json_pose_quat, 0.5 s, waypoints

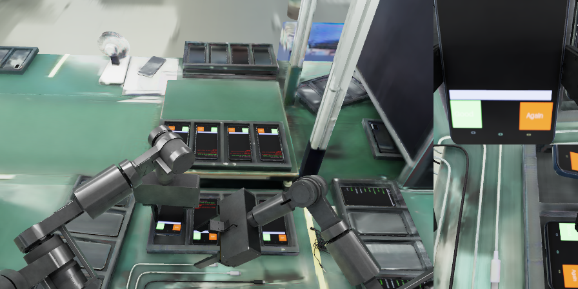R 478 62 87, 0 69 -72, 100 2 1, 94. L 581 151 58, 0 0 -100, -7 -100 0, 74. Camera 23 47 914, 71 -2 -71, 0 -100 3
{"right": {"position": [0.478, 0.062, 0.087], "rotation": [0.261, -0.649, -0.664, -0.265], "gripper": 0.094}, "left": {"position": [0.581, 0.151, 0.058], "rotation": [0.002, 0.999, -0.034, 0.002], "gripper": 0.074}}

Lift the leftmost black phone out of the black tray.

{"right": {"position": [0.532, -0.071, 0.094], "rotation": [0.270, -0.647, -0.659, -0.272]}, "left": {"position": [0.566, 0.092, 0.060], "rotation": [0.033, 0.942, -0.333, 0.031], "gripper": 0.062}}
